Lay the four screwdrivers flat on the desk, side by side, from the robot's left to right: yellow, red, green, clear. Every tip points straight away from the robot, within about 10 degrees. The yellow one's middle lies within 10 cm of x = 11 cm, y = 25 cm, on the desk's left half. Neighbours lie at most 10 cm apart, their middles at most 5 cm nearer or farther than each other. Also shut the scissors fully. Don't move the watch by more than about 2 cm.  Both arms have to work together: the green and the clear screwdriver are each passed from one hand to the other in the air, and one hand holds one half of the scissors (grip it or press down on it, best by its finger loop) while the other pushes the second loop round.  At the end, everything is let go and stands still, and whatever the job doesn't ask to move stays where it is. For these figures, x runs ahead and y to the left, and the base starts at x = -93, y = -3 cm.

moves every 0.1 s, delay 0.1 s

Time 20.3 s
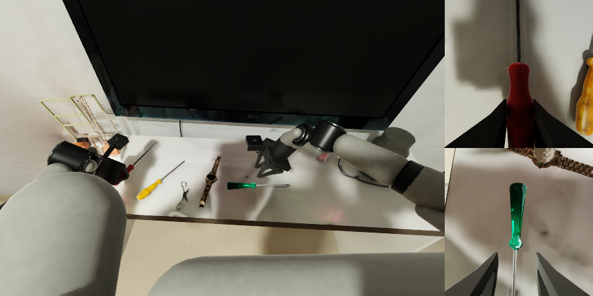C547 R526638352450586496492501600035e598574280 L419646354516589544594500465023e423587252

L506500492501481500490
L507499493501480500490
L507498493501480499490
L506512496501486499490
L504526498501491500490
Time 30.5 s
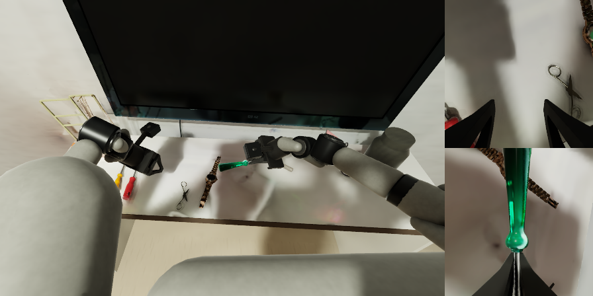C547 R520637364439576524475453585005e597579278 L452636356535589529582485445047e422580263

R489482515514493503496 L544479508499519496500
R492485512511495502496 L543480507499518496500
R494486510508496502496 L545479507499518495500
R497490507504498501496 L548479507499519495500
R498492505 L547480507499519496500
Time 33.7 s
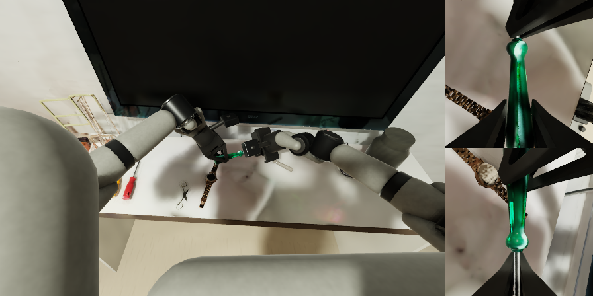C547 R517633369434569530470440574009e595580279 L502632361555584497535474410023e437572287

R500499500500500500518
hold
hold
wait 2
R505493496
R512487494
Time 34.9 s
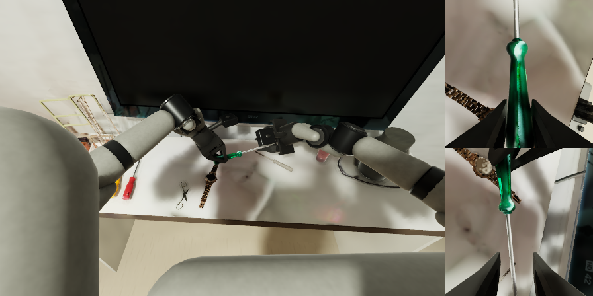C547 R529625369438571534483446582035e603574275 L499632360554584499538474411023e435573284

R512515503488515501500 L452501491502486503490
R510511505488515502500 L451506490502482504490
R511512506488516502500 L457511489502481504490
R513512506488516501500 L465512490502481504490
R514513506488516501500 L467512491502481504490
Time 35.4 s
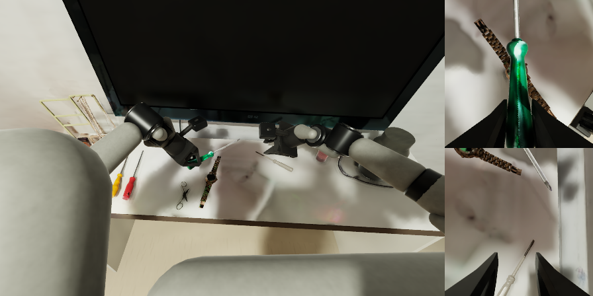C547 R535632372447577535509463593035e601576276 L476634357546587519565481427023e426578271

R513511506488515502500 L468511491502482503490
R512510507488515502500 L469511491502482503490
R513511507488516502500 L469512491502481503490
R512509508489516502500 L470510492502481503490
R512509508489516502500 L472510492502482502490
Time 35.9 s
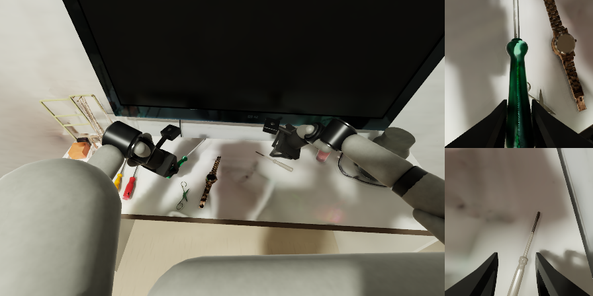C547 R543638375456584533536483592035e596578279 L458639353530588536588490453023e428590258

R511509507489516502500 L471509493503481503490
R510508507489514502500 L471509493503481503490
R509507507490513502500 L472509493503481503490e517518483
R506504505493510502500 L468508494503481503490e517515486
R503502503495507501500 L468508494503481503490
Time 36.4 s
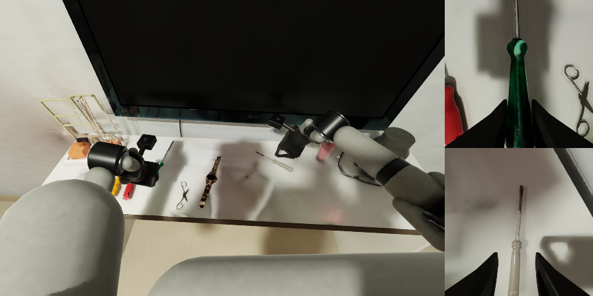C547 R549643379462588528557498582035e591579283 L442643350511588547599496484023e437600250

R500502501497504501500 L477520496503486503490
L488532497501491501490
L494530498500496500490
L499520500
L501508502501500501520
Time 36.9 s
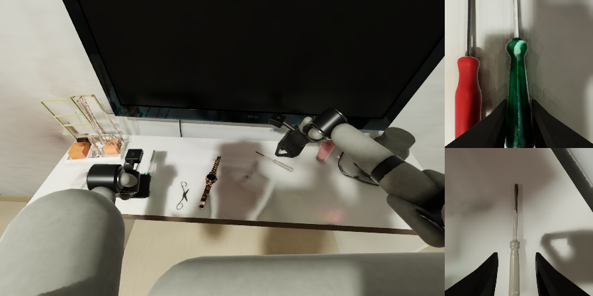C547 R549643379462588528559500581035e590579285 L435656347501587548600499499023e443605246

L501501503501500500520
L500500501501500500518
L500498502
L500498502
L500498502
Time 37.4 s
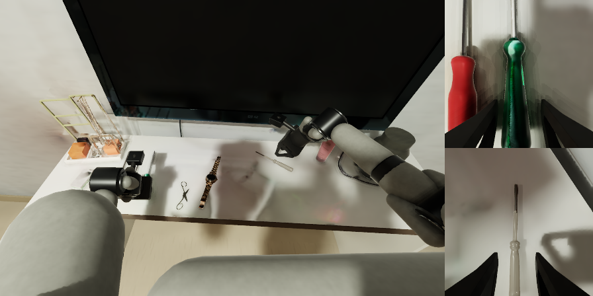C547 R549643379462588528560500580035e589579285 L435656348501587549600499499041e443605246

L500498501
L500492501
L500487501
L501479500
L499472500
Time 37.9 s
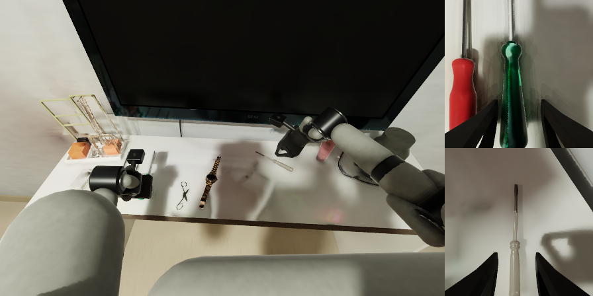C547 R549643379462588528560501580035e589579285 L435653348501587549600499499041e443605246

L499472501e492494504
L499477501e492494504
L498488499
L499495500
hold
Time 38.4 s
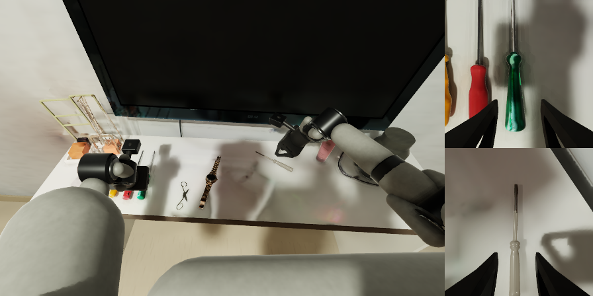C547 R549643379462588528560501580035e589579285 L435645348501587550600499499041e441604247

hold
hold
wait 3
R496503503500500500492
R491507506500500500492
R482513512
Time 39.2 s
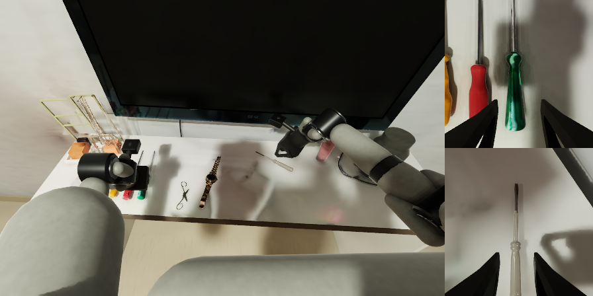C547 R548646379462589526561503579027e587580286 L435645348501587549600499499041e441604247

R477514518
R478516514502499499500
R483516509
R493515505
R499512503
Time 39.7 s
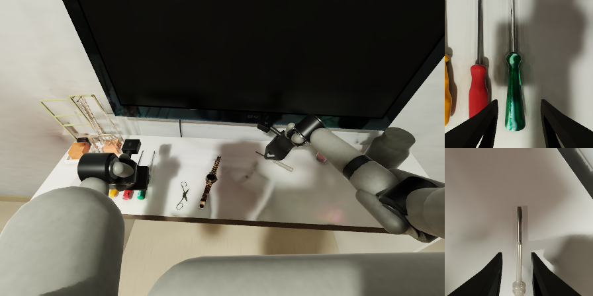C547 R540655383462589526561503579027e578582290 L435644348501587550600499499041e441604247

R501505503
R501503503 Le495496500
R500501503 Le495496500
R501502502 L497499500
R501502503
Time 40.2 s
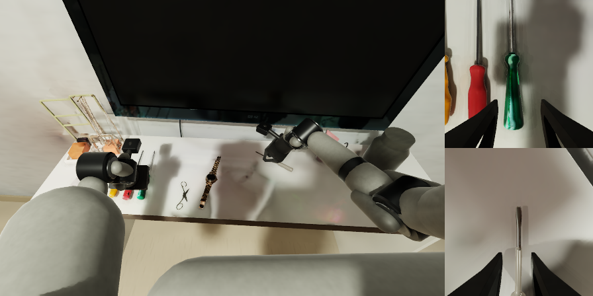C547 R540657384462589527561502579027e576582291 L435644348501587550600499499041e440603247

R501503502
R501503501501500499473
R500500500500500500473 B500500500
R500500500500500500487 L500500500
R498500499
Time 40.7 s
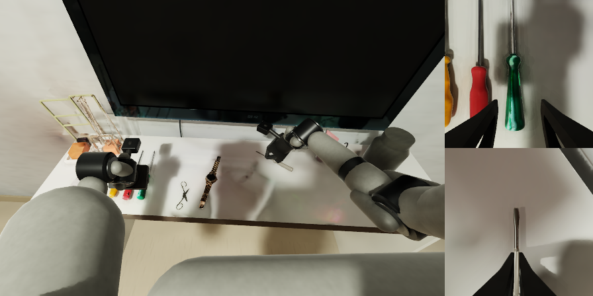C547 R541657385462588528562502579004e576582291 L435644348501587550600499499041e440603247

hold
hold
R499501500501498499496
R499502500502498498496
hold
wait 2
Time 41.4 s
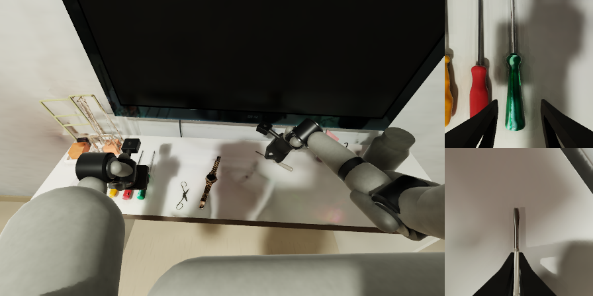C547 R540657385462588528561501579004e576582291 L435644348501587550600499499041e440603247

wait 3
R500492499 L506497501502500498500
R499483499 L513495503504500496500
R492469501500503505496 L524491505507500492500
R489462502499506511496 L532489505509501488500
R481465503500508515496 L537488505510501485500
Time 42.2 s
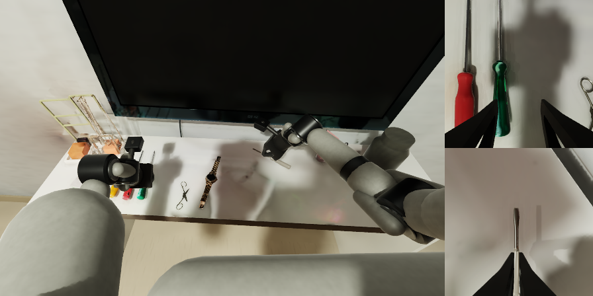C547 R535647385457585529562505578004e577583289 L443641350509582557599490498041e444605245

R478476502500509517496 L540488505510502484500
R475484499499509518496 L542487505511502484500
R472484498498509519496 L542486505511502484500
R470478501499509519496 L544486504511502484500
R471476503500509519496 L544486505511503484500
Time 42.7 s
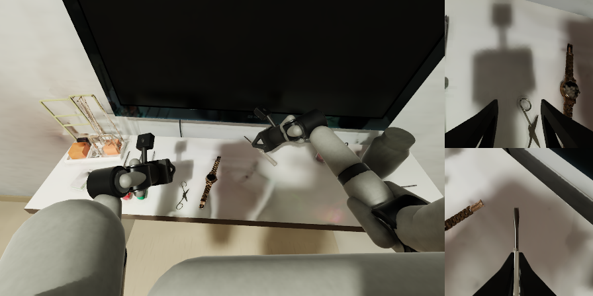C547 R523638385439570537569525568004e574590285 L461635354529564571594466492041e453610240

R471478502500509519496 L543486505511503484500e513504489
R472480501499509519496 L542486505511502484500
R472480500499509519496 L541486504510502484500
R472478501499509519496 L541486504510502484500
R472478501499509519496 L538486504510502485500
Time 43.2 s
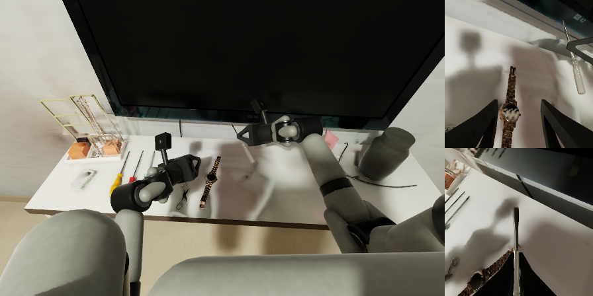C547 R509628385426548547568547557004e562598280 L482627358545538581582446480041e460612236

R473478502499509520496 L534489503509502486500
R475479502500509519496 L524493502506502490500e505500496
R477479502500508517496 L518494502505501494500e502499498
R483483502500506513496 L509496500503501497500
R490486503500505510496 L505498499
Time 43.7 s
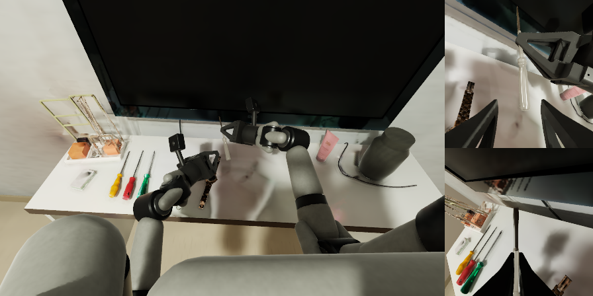C547 R496620385422528556558566548004e549603274 L493624359551522583572436473041e464613234

R497491503500503505496 L502499499
R501494503
R503494503 L502499499
R503495503 L502499499
R503495503
